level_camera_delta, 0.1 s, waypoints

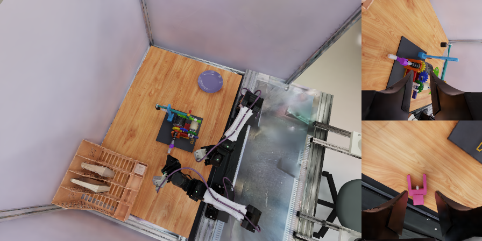R 172 1305 183, -46 88 -10, -24 -1 97, 53. L -64 1127 141, -66 46 59, -7 -82 56, 27. Camera 1349, 0 95 30, 100 0 0

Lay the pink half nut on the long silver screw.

R497514495500497499501 L500499500500501501499
